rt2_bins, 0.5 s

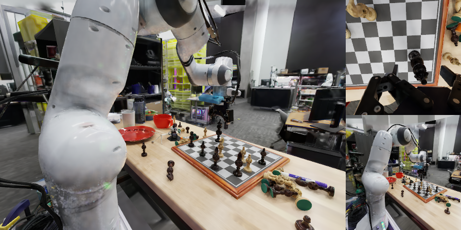R 634 85 107, 0 0 -100, 21 98 0, 83. Camera -33 -309 361, 64 73 -25, 75 -66 -1

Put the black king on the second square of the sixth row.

0 128 128 183 128 128 128 0
